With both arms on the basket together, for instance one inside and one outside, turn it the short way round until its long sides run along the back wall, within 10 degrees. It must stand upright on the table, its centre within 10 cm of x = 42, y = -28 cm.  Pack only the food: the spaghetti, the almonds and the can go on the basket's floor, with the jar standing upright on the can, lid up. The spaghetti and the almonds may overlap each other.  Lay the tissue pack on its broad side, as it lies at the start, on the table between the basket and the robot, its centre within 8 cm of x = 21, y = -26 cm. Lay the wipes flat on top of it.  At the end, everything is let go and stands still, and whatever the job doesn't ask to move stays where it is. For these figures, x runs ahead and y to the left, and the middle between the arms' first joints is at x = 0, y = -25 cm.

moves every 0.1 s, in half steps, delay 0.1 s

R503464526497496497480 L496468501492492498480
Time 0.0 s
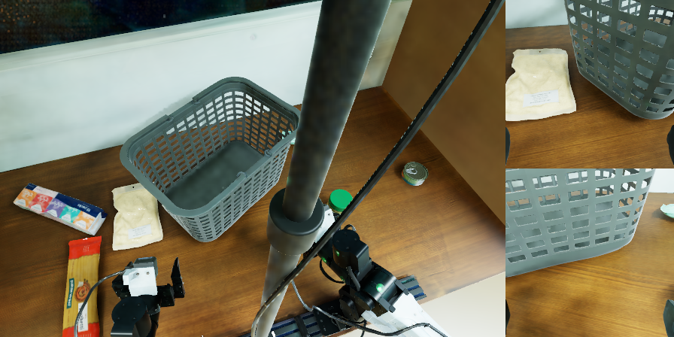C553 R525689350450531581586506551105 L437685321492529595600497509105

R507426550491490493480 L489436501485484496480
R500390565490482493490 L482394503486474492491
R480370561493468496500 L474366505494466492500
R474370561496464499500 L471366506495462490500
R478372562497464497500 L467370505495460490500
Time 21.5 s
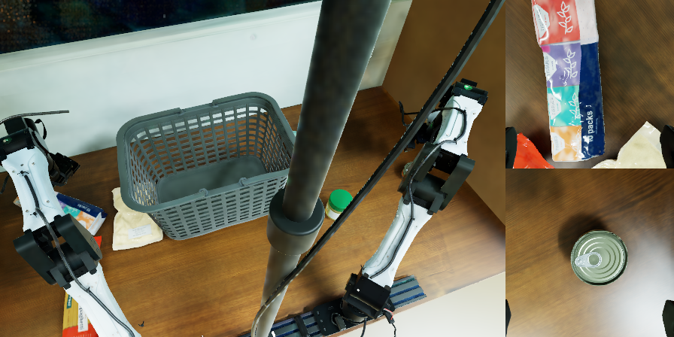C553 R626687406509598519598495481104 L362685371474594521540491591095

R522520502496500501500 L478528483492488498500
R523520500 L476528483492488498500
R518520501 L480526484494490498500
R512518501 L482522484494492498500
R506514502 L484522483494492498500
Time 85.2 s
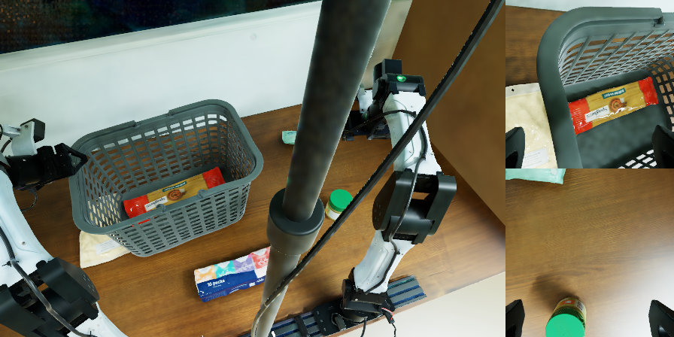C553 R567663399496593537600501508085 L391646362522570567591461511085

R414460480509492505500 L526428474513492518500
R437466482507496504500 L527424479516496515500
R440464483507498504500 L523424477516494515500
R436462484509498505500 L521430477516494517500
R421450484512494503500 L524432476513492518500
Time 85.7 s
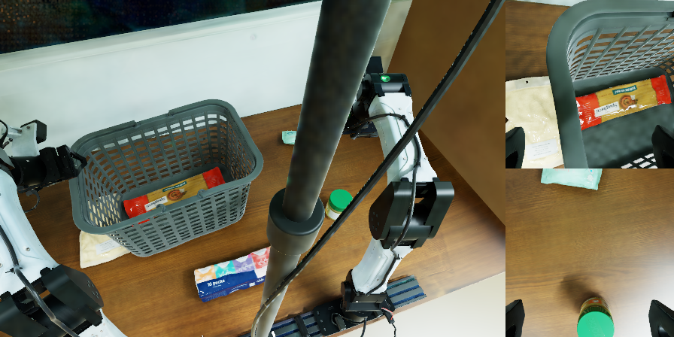C553 R552659397490592538599504514085 L391646359513575565593468518085

R444452486512498501500 L524428480516496515500
R449446490514498502500 L523430479516494515500
R445442490514498502500 L521434479516494517500
R429436488516496502500 L521436477514492516500
R448448491514498502500 L522432481516496515500
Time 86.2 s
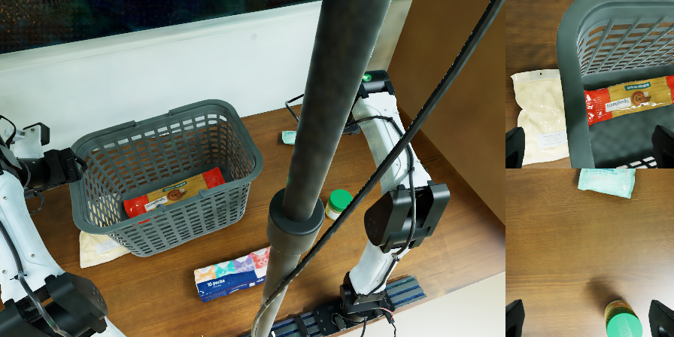C553 R537652395486590542598505521085 L392646357504579562594476524085

R448454491512500501500 L520434481516494515500
R445452490512500501500 L520440481514494516500
R426446491514496502500 L521442479512492516500
R449464496510498503500 L520438483515496515500
R449474498508500500500 L518440482515494515500
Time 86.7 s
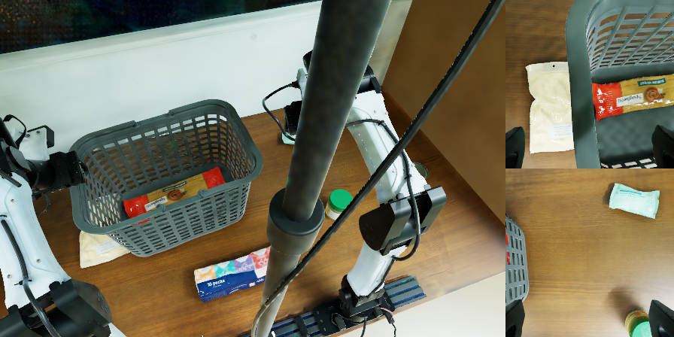C553 R524644392481586547596506528085 L392647355495582558594485530085

R440478498506500500500 L518444480515494515500
R421472494508496500500 L519448478512492516500
R447478497506500500500 L518442482515494515500
R447484497509500498500 L517446484515494515500
R438488497509500498500 L515450484515494515500
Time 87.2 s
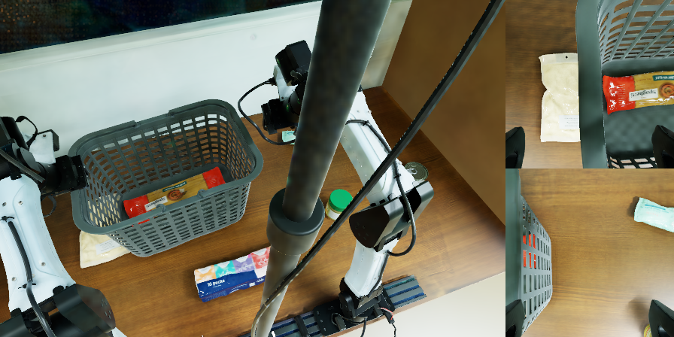C553 R512641391478585549595506532085 L392649352487584552593493535085

R424488495511496499500 L516452482513494514500
R444490501511498499500 L515448484515494513500
R455498504511502499500 L516446486515494513500
R461500505511502497500 L516446488516496511500
R462508504509502496500 L515446490518496509500
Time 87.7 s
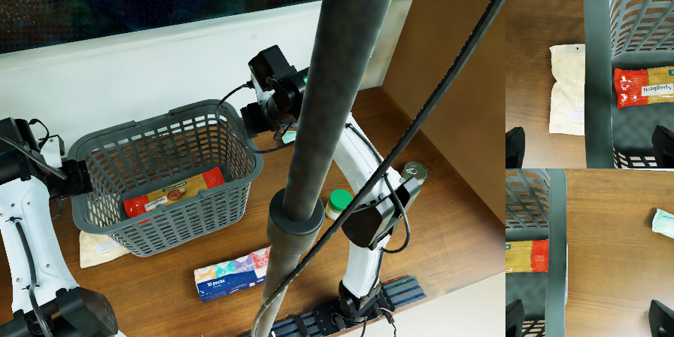C553 R499640389476582552593504538085 L392652350481586547592500539085

R468516503505502495500 L515446490518498509500
R476522504504502495500 L517444490519498507500
R480522503502502494500 L517442492519500507500
R480522503502502494500 L517440492521500506500
R480518503 L517442492521500506500
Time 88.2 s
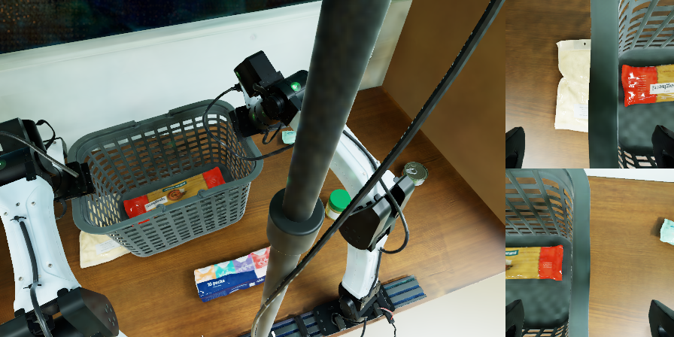C553 R494641388475580554592502539085 L391653349477587543591504541085

R480520503 L519444493521500506500
R480520503502502494500 L518442495521500506500
R486518504 L518440495521500506500
R493516504 L518438497522502504500
R496514505 L520438497522502504500
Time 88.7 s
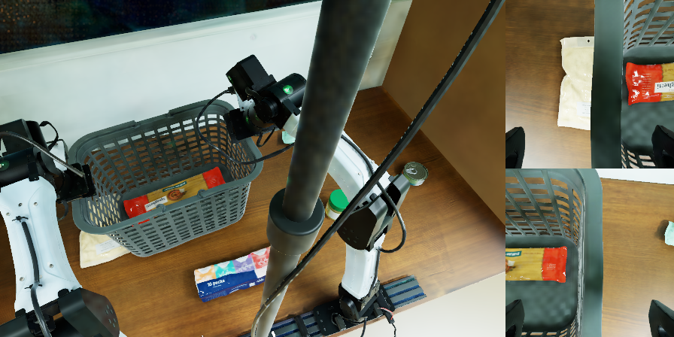C553 R491642388475580555592501540085 L391654349475587542591506542085

R497514503 L520438497524502503500
R497512503 L520438497524502503500
R495512503 L518444497520502502500
R497508503 L513462498515502500500
R497508503 L509480505509502498500
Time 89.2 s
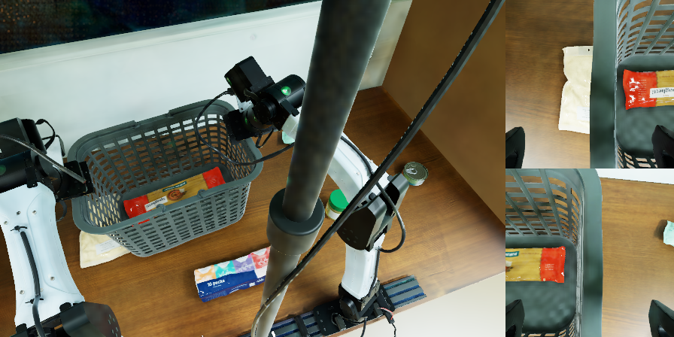C553 R491643388477580555592500539085 L393648348473583548590505542085

R499506502 L505490505
L503492505
L499492502
L499492502
L498492501
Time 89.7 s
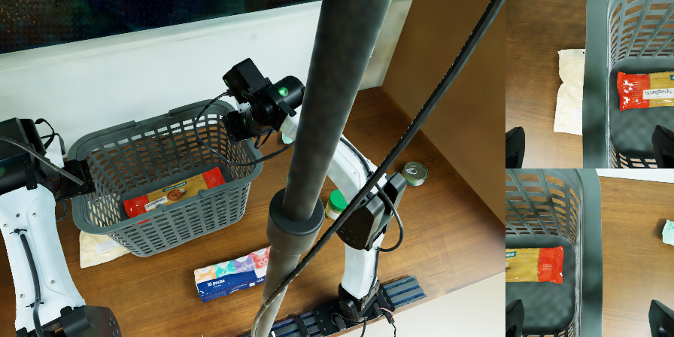C553 R491644389478580555592499539085 L394648348475583550591503542085

L498492501
L498496499
hold
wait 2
R498524508 L502522509504504501500
R494544515 L501538517506506500500
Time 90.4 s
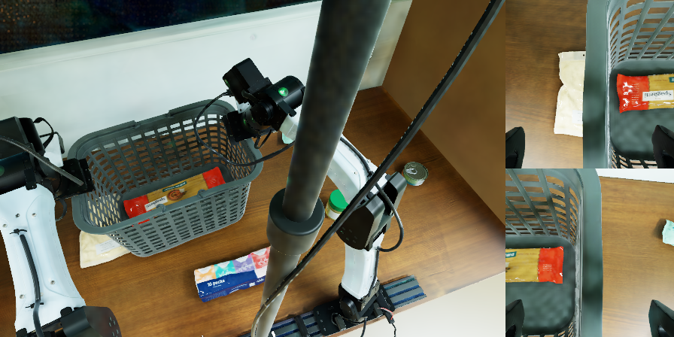C553 R490645390477580556592499539085 L393646350473580553591503542085

R501548511 L507556510501506496500
R506530508 L507566506495506495500
R508516509 L505562505493504494500
R508508509 L504552501493504496500
R509500507 L502544499493502496500
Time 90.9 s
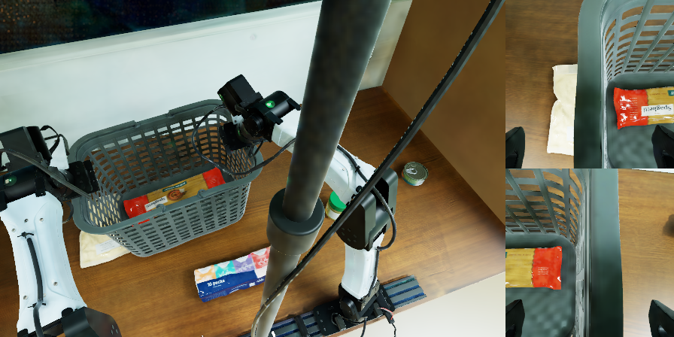C553 R488657392479582554592498539085 L393652353474578557592501540085

R509496505 L502542499493502496500
R512490503 L503538497493502496500
R511490505 L503538497493502496500
R510490507 L502540499492502498500
R512494508 L501542498492502498500
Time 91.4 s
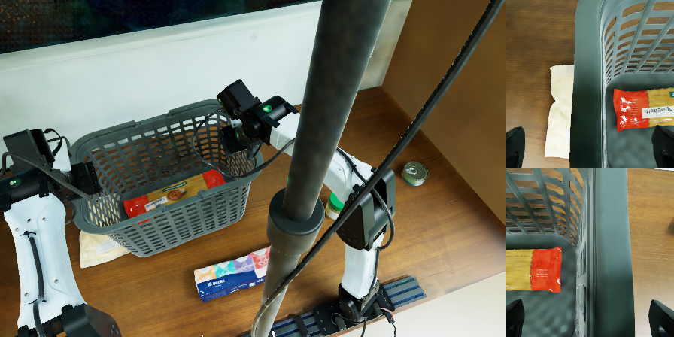C553 R487660393479581554592498539085 L393654354474578558592500540085

R512496508 L501542496490502497500
R513492506 L504538495490502497500
R513490504 L502534494490502497500
R514490502 L502534494490502497500
R514490502 L502534494490502497500
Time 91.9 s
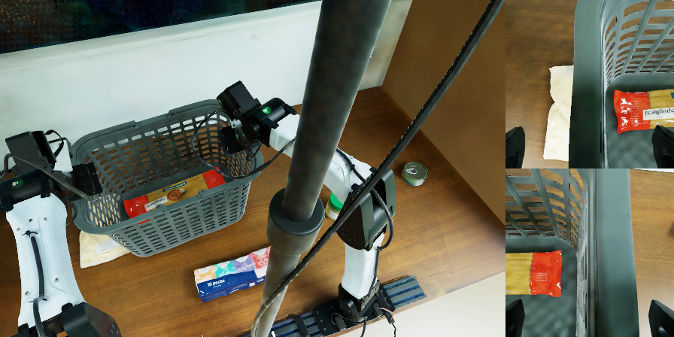C553 R486661394478581555592499538085 L392655355474578558592500540085

R514490502 L502534494490502497500
R514490502 L501528496492502498500
R514490502 L501520498
R508490500 L500514500
R503490497 L499510502
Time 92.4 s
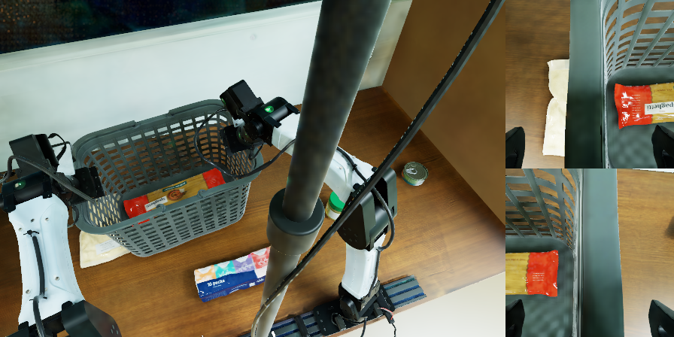C553 R488660395479581555592499538085 L393659354476580555592501539085

R499490496 L499506502
R499492496 L499506502
R499494498 L499506502
L499506502
L499504502
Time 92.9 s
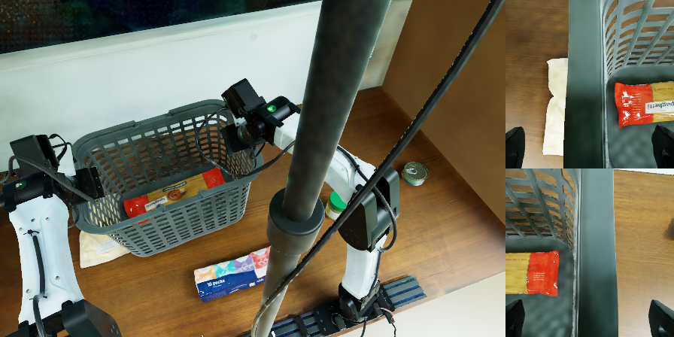C553 R488659394477580555592499539085 L393659354476580555592501539085

hold
hold
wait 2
R498500499500500500494 L500500500500500500494
R500498500500500500494 L500498500500500500494
R500498500500500500488 L500498500500500500488
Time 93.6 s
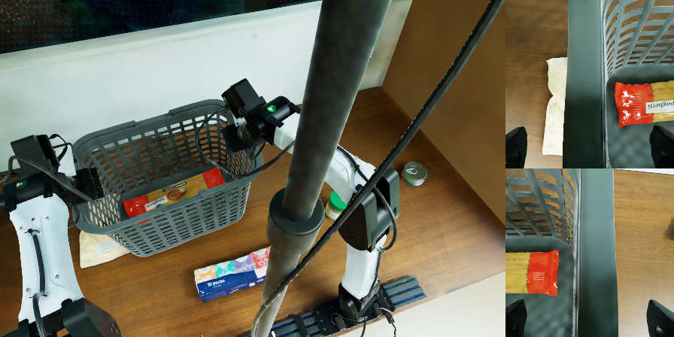C553 R488660394478581555592499539079 L393659354476580555592501539079

R500498500500500500488 L500498500500500500488
R498498501502500501488 L500498500500500500488
R498498501502500501488 L500498500500500500488
R499498502502500501488 L500498500500500500488
R501498502502500501488 L500498500500500500488
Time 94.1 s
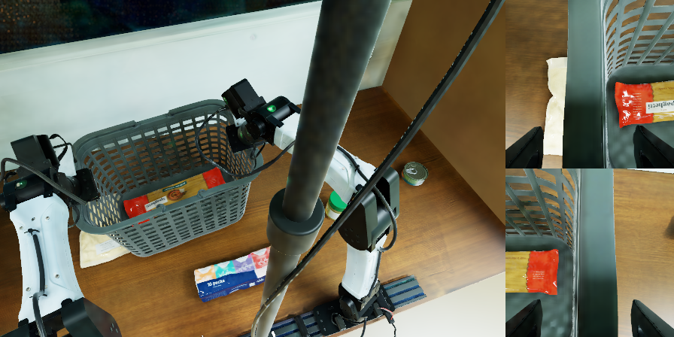C553 R489660394478581555592499539056 L393660354476580555592501539055

R499498502502500501488 L500498500500500500488
R499498502501500502488 L500498500500500500488
R500500500500500500488 L500498500500500500488
R501500498500500500488 L500496500502500501488
R501502498500500500488 L500496500502500501488
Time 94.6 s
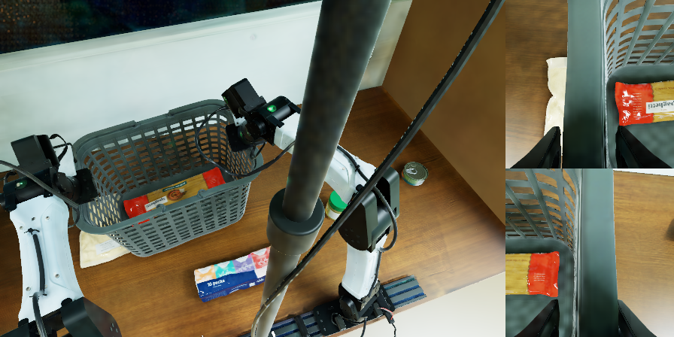C553 R488659394477580555592499539032 L393660354476580555592501539032

R502502499498500499488 L500496500500500500488
R501502498498500499488 L500498500500500500488
R497502497500500500488 L498496499502500501488
R497502497500498500494 L498496499502500501494
R499502498501498498494 L498496499500500500494
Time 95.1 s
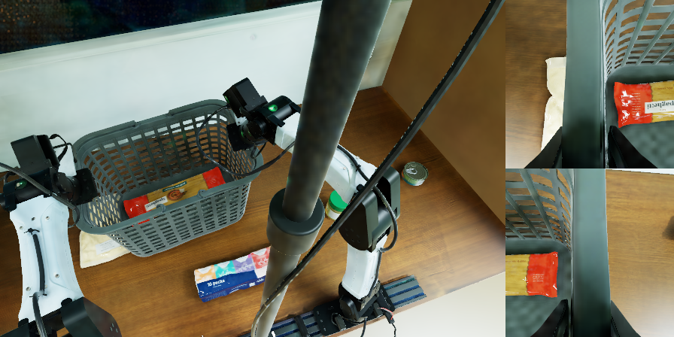C553 R489659395477580555593500538024 L393660354477580555592500539026

R499502498501498498494 L500498500499500502494
R499502498501498498504 L500496500501500502504
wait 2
R504488499 L504484501
R511474499 L509470505
R525474501501500498500 L523470513502504501500
R538472507502502501500 L535470523503506503500
R555474510502504499500 L549472533505510505500
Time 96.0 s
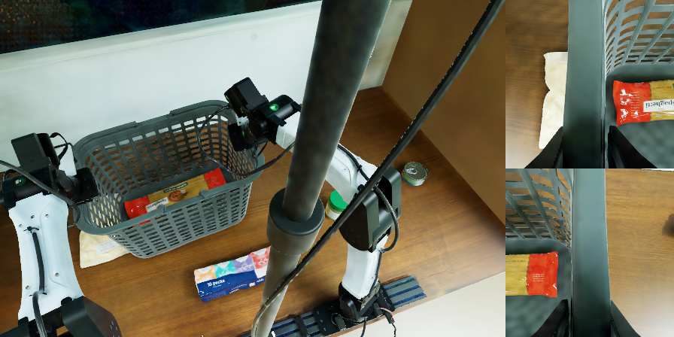C553 R491659394478581554593500537024 L395659354478582552592499540026

R569476507504506499500 L558474537507510506500
R573476506504506499500 L562474538507512506500
R567478507506506500500 L558474537507510506500
R548478507506504500500 L541474531507508506500
R540476507506502500500 L534476526507506506500
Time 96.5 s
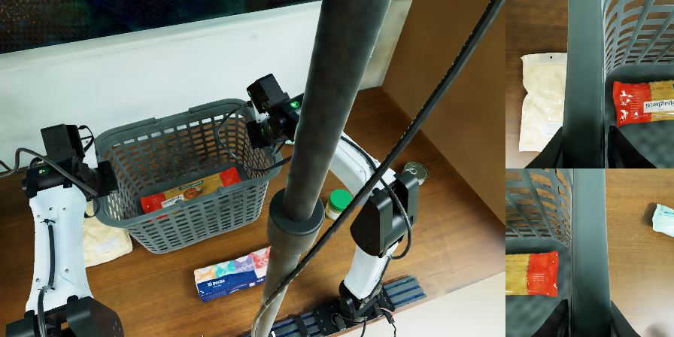C553 R503659395481582554595500533024 L406659359481582553594499535026

R535476508506502500500 L530476525507506506500
R536476506508502500500 L530476525507506506500
R527476506508502502500 L525476522507506506500
R519482505508500500500 L518482518507504506500
R513488506508500500500 L512486516507504506500
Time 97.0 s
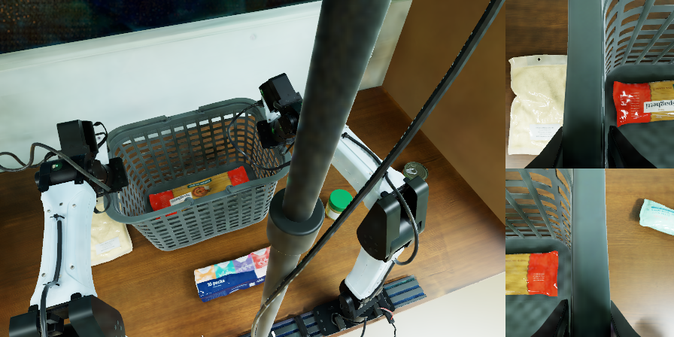C553 R508659395482582554595500531024 L410659361482582554594499534026

R513492506506500500500 L512492516507504506500
R512498508 L512498516507504506500
R512502508 L513504514505504505500
R510502507 L511504512505504505500
R509500507 L510502507503502505500
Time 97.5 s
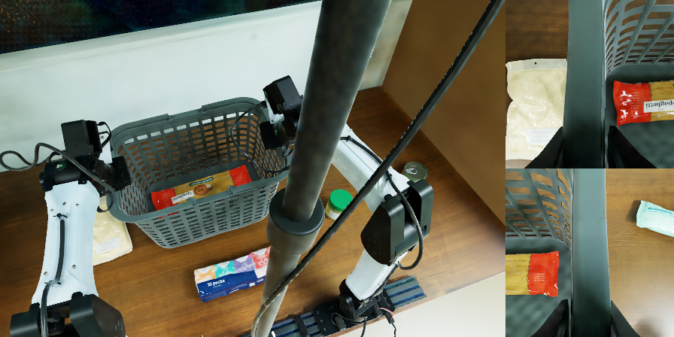C553 R510659395482581556595501530024 L411660363482581555594499533026

R507500506 L509500505
R505500505 L507500504
R505500505 L507500504
R505500505 L509500505
R505500505 L507500504
R503498503 L506500502
L504502499
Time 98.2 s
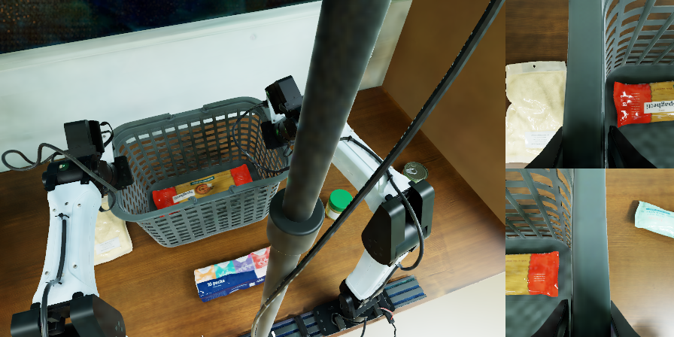C553 R510659396482581556595501530024 L411660363481581556595499532026

hold
hold
hold
hold
hold
hold
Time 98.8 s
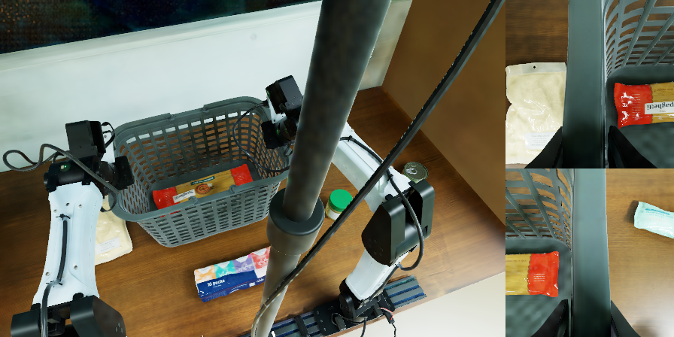C553 R511659396482581556595501530024 L412660363481580556595500532026

hold
R500500500502498499540 L501500498500502500540
R498500499501498498540 L500500500500502500540
R500500500498506506527 L497502495499500498525
R502500501497512510507 L490502493499496496505
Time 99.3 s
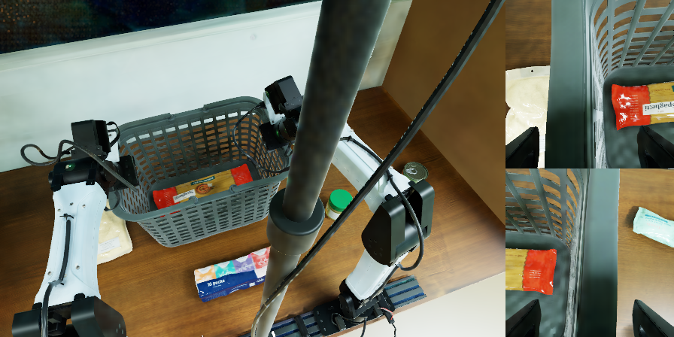C553 R510659396482580557593495537066 L413659364480580557595502530067

R502500501497514512500 L491502493
R502500501497514512500 L493502494
R502500501497512510500 L493502494
R502500501498510508500 L495502495
R502500501498508506500 L499502496
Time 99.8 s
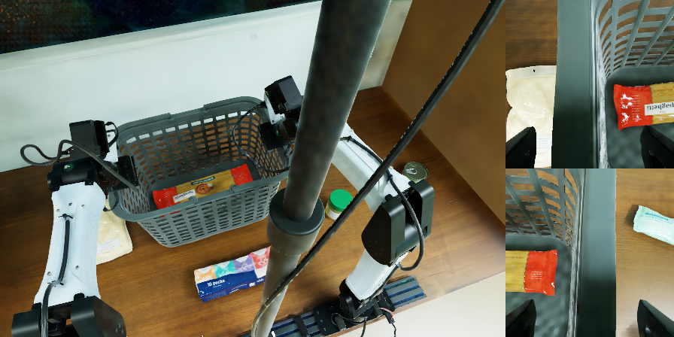C553 R510659396482580557594498533069 L412660364480580557595502531069

R502500501499504504500
hold
hold
hold
hold
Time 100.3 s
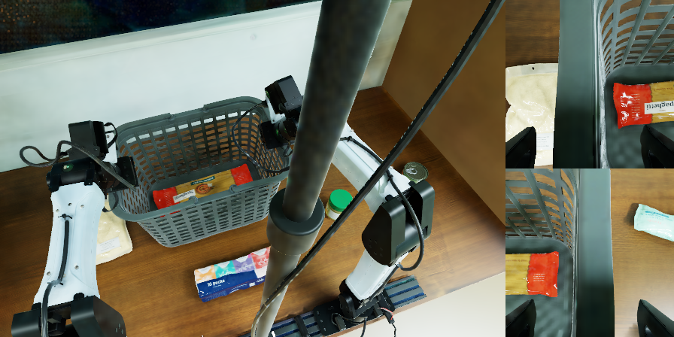C553 R510659396482580557595499531069 L412660364481580557595501531069

hold
R504458495498500501536 L499452496
R510416488498500501536 L501406490503500503500
R533386501497504510517 L478370498516502496500
R556392516496508515500 L458374502520506489500
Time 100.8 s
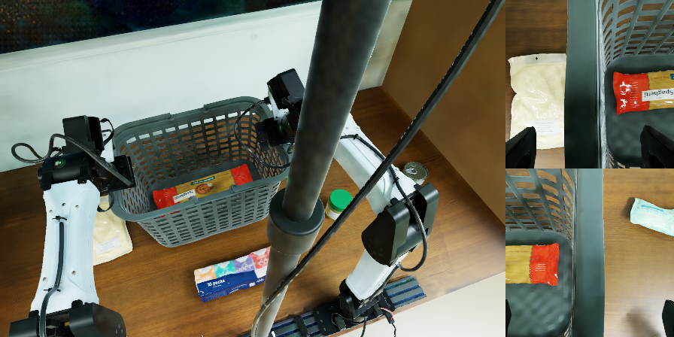C553 R513647392482581556595500531104 L413648359481580557595500532069

R574448523488510511500 L442436500510512478500
R569484526485506508500 L443484509507520475500
R565506521484502504500 L451510511506526473500
R564516523487500502500 L457518511506528471500
R567520521489498501500 L457516511511528470500
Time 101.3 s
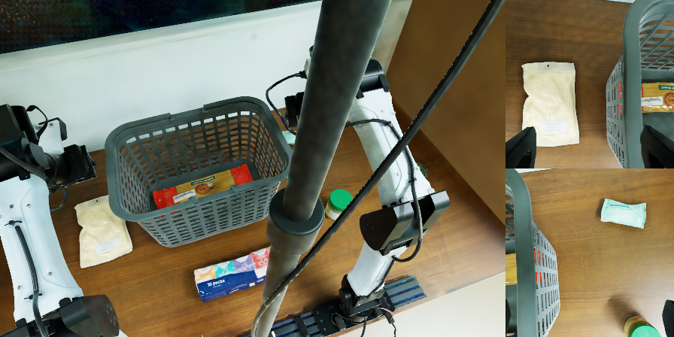C553 R532640395484584552598507518104 L398642354496581559593482532069

R569524520490498499500 L457516513513528470500
R570536516486498498500 L459524513513526470500
R568548515484498498500 L460532516513524470500
R568556515482500497500 L461536514515520469500
R567566513482500497500 L460544516515516469500
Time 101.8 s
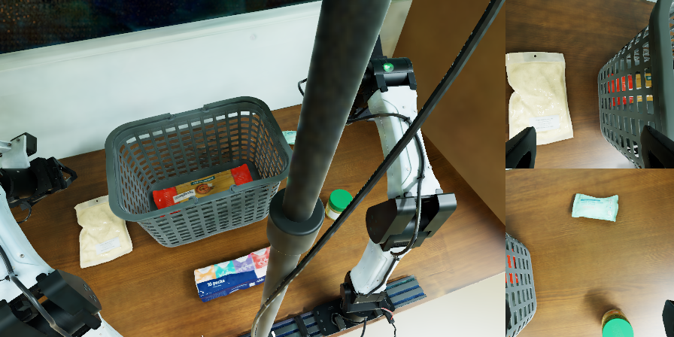C553 R549643398487586550599508512104 L387649351518577561588460525069

R567568513482500497500 L461550514515514469500
R566566515485500496500 L465558513513512468500
R568562517485500496500 L467572513509510467500
R570566516484500498500 L470584512508508465500
R572566516484500498500 L472594511506506464500
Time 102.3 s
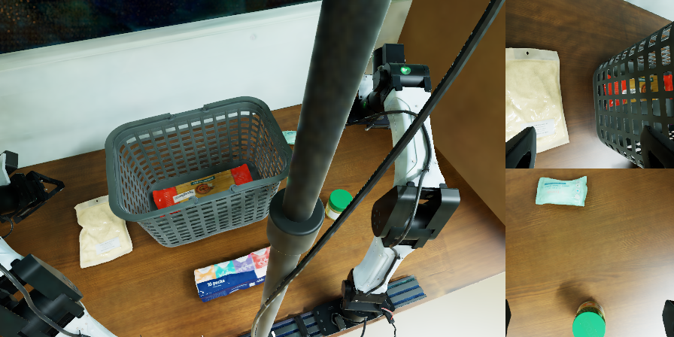C553 R565652399493590544600506504104 L379660351533569564578442522069

R572566516484500498500 L472596511507502462500
R572564516484500498500 L470594512508502465500
R573564515484502498500 L470592512510500465500
R573564515484502498500 L468594512510500465500
R575564515486502498500 L468596512510500465500
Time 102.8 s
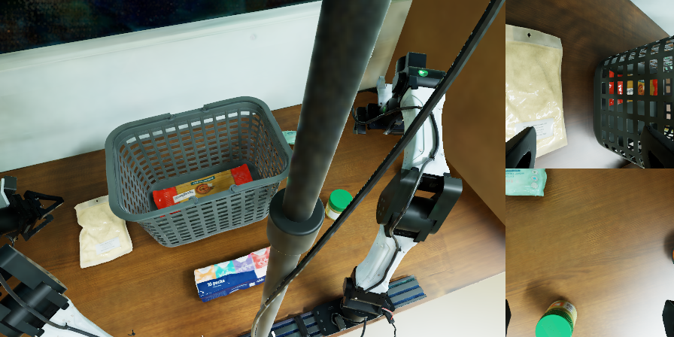C553 R580661400498593538600504497104 L373677350546559566562425524069

R577562516486502498500 L468596512510500465500
R553546511488498499500 L476564512510500478500
R554544513488498497500 L477552514513500485500
R562540516491500495500 L477550514512500487500
R579544516491504493500 L473570513511500482500
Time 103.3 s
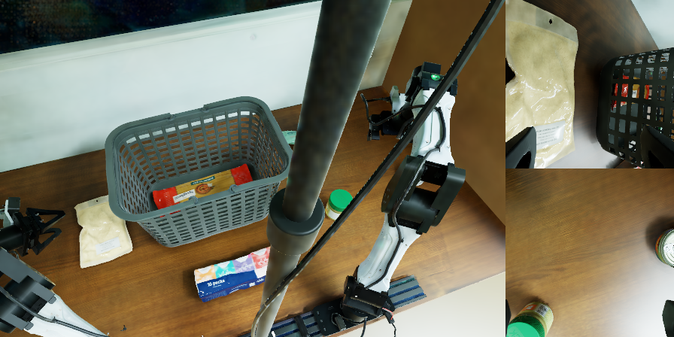C553 R592669402499595532600503493104 L369691349554550568547415525069

R587550517489506495500 L478578510507500483500
R588550519490504493500 L485572510508500488500
R589550517488504492500 L488558513509500492500
R587552515488504492500 L490550514509500496500
R588552513488504492500 L490552514507500496500
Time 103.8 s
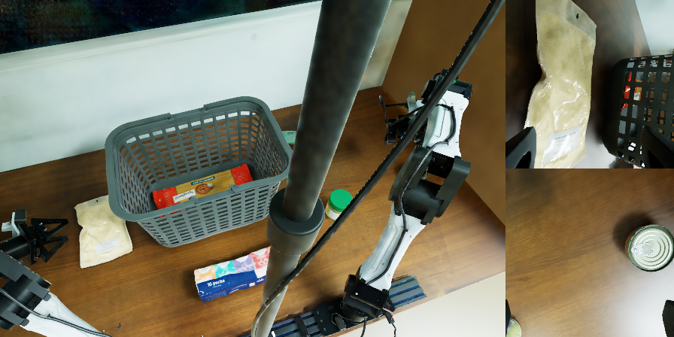C553 R609677404503596527599500486104 L368703349559544568537411526069

R581550507487504494500 L493550510507502496500
R562540503489502495500 L495544509505502497500
R551536504489502495500 L493538509506502500500
R546532505489500495500 L493530510508500502500
R546534505490500497500 L493530509506500500500
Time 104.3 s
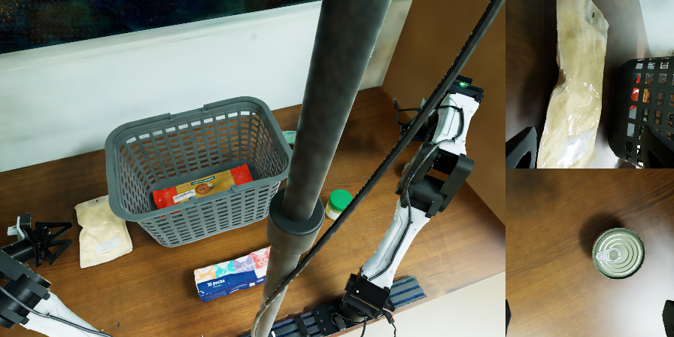C553 R620683406507597523598497482104 L367707350559543568536410526069

R543536502490500497500 L498530508
R537532500490500497500 L500532506504500495500
R531528501490500497500 L501532504504500495500
R527526501492500498500 L501534504504500495500
R527528499492500498500 L503534505504500495500
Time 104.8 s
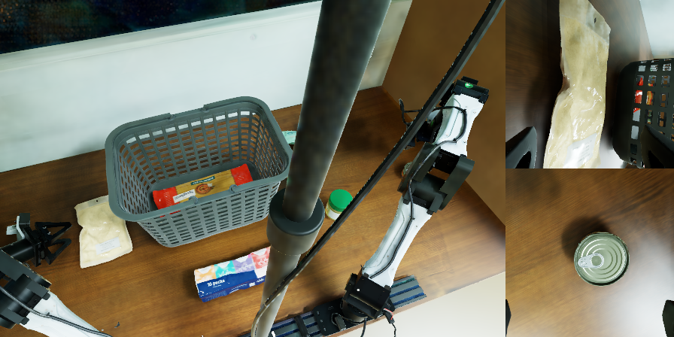C553 R625685407508597521598496480104 L367707350558544568537411525069

R528530498492500500500 L503536505504500495500
R528530498492498500500 L503536505502502494500
R523528498492498500500 L503534505502502494500
R515526498492498500500 L501532504
R511522499492498498500 L500526506
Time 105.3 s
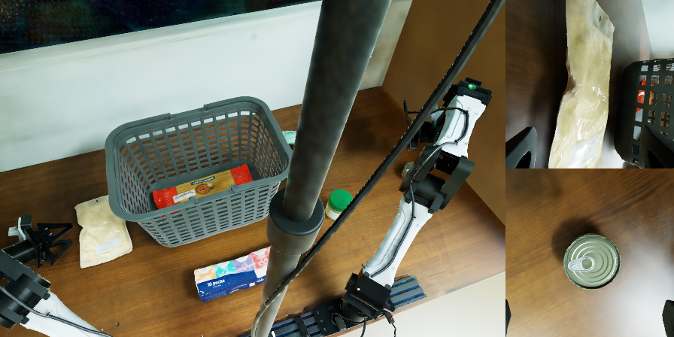C553 R628687407509598520598495479104 L367709350559543568536410525069

R511522499494498498500 L500522506
R509522498494496500500 L500522506
R509522498494496500500 L498518506
R509520498494498500500 L496508505
R507512498 L496500505
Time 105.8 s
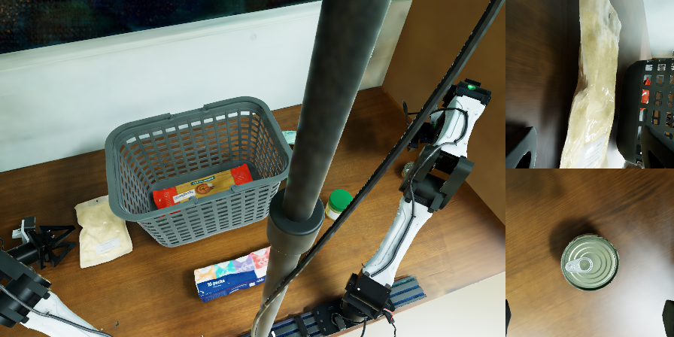C553 R629689407509598517598495480104 L367712350560542568535410524069

R505502497
R502496499
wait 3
L515500504500502500500
L529500508500506500500
L543500508499508498500
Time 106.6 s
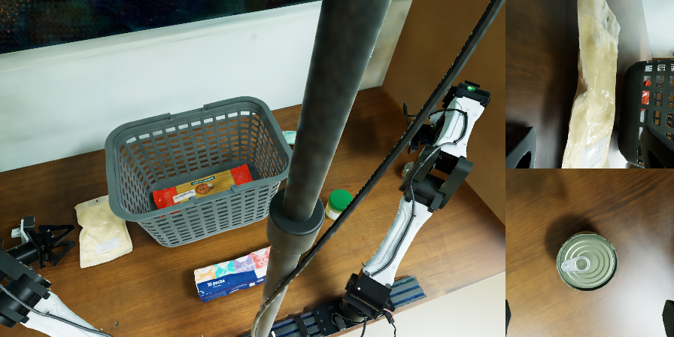C553 R629690406509598516598495480104 L367712351560541569535409523069

L552502507496510499500
L560502507496514501500
L563502504493516504500
L564504502493516504500
L562504501492516506500
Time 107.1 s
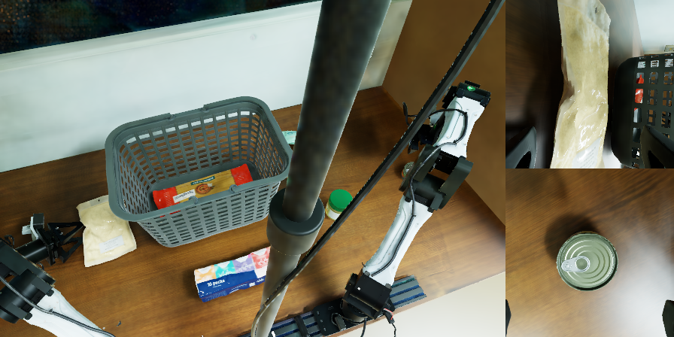C553 R629690406509598516598495480104 L374712353563537568534408519069

L562504501490516505500
L563504499490518505500
L563504499490518505500
L563504497492516506500
L563504497492516506500
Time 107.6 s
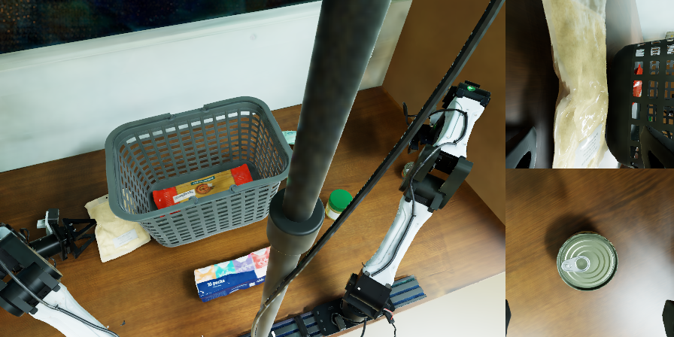C553 R629690406509598516598495480104 L383712355568537564535408516069

L563504497490516505500
L563504497490516505500
L563504497490516505500
L534502489488514505500
L511502482487512502500
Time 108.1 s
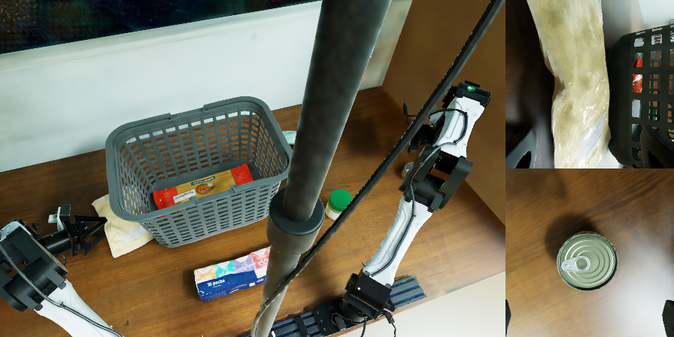C553 R629690406509598516598495480104 L389712357570538561538408514069

L482486497488508507500
L455474518492504512500
L452456543489500518500
L461444557484496518500
L467438563479492517500
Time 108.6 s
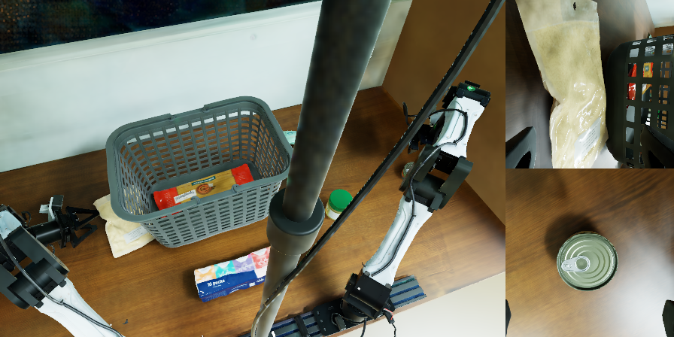C553 R629690406509598516598495480104 L380704362567546558546413516069

L476440568473490513500
L490470543476492505500
L498498516481492501500
L502514499482494497500
L502514494487496496500
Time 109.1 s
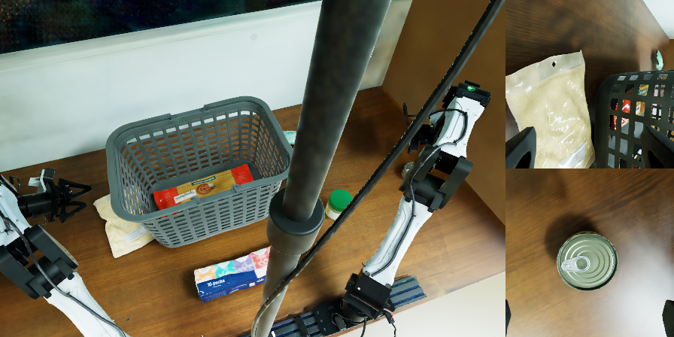C553 R629690406509598516598495480104 L378695372562555556551417523069

L504512495490498497500
L503508497492498500500
L503504497494498500500
L503502497
L505500497
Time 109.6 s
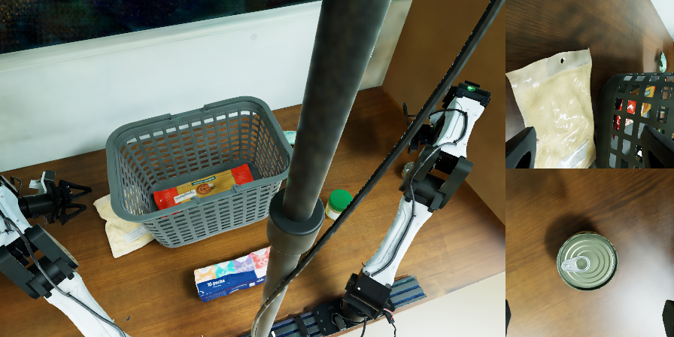C553 R629690406509598516598495480104 L377697371562556554550418528069

L502496499
L500492500
L500488500
L500488500
L500486500
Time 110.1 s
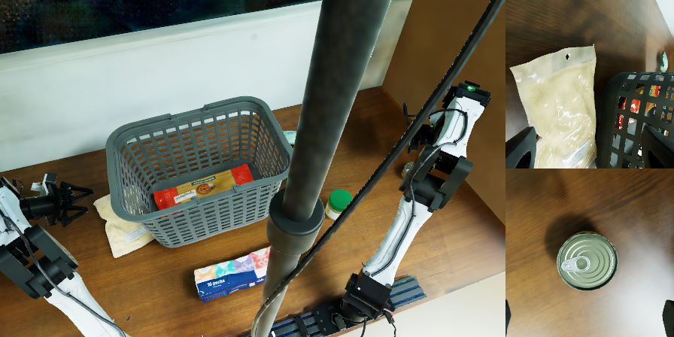C553 R629690406509598516598495480104 L378699371563557553549418530069

L499484502
L499482502
L499484502
L499490502
L499496502
